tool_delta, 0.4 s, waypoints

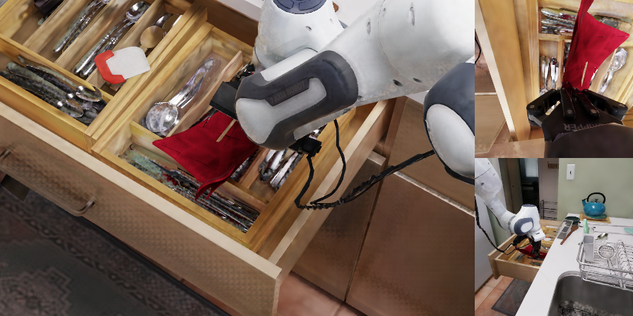R 52 1143 750, -6 99 10, -86 -10 51, 10. Camera 1027, 0 86 52, 100 0 0

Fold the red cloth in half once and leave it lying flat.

R500532474526500496490
